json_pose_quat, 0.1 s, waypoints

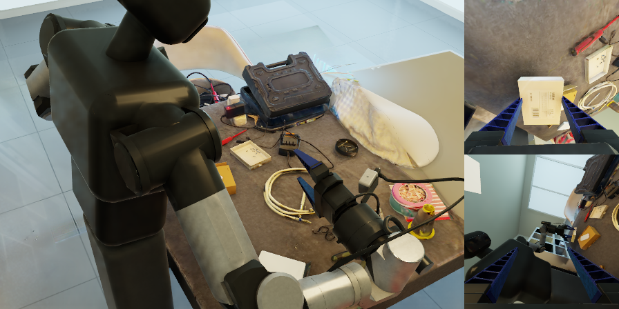R 295 -183 322, 6 99 14, 28 12 -95, 103. L 233 289 68, 21 -24 -95, 89 -35 29, 79. Camera -250 -803 1019, 40 66 -63, 86 -52 0
{"right": {"position": [0.295, -0.183, 0.322], "rotation": [0.745, -0.652, -0.068, -0.125], "gripper": 0.103}, "left": {"position": [0.233, 0.289, 0.068], "rotation": [0.163, 0.820, 0.548, 0.021], "gripper": 0.079}}

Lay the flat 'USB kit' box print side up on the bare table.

{"right": {"position": [0.295, -0.183, 0.321], "rotation": [0.746, -0.651, -0.066, -0.123]}, "left": {"position": [0.153, 0.408, 0.068], "rotation": [-0.009, 0.724, 0.689, 0.032], "gripper": 0.039}}
